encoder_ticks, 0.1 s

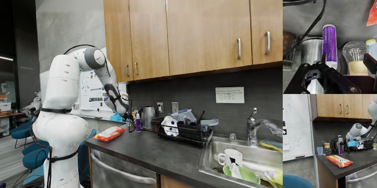R joints 9 9 3 -126 -112 172 120, 614 179 272, 74 3 -68, -2 100 2, 77. Camera -175 -526 524, 82 57 -2, 57 -82 -6
2151,2149,2080,610,771,4008,3409,77

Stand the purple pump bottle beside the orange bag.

2150,2142,2083,621,675,3965,3508,76
